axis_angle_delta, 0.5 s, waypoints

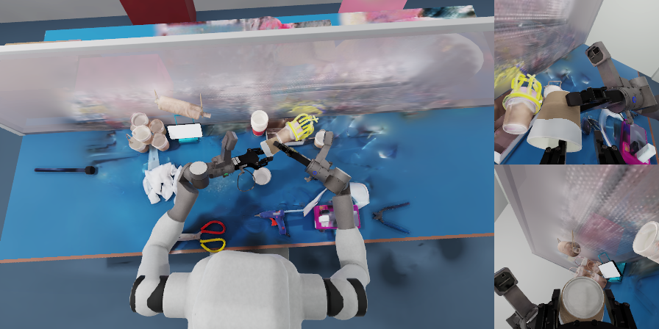R 479 -111 230, 53 84 7, 39 -17 -90, 56. L 433 -71 233, 33 -93 -19, -84 -38 38, 34. Camera 137 -17 1119, 28 2 -96, 1 -100 -2

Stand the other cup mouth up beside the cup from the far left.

right position: 0.0 0.0 0.0; gripper: 1.6
left position: 0.2 -0.8 -0.1; rotation: 0.54 -0.13 -0.83 0.1; gripper: 0.0
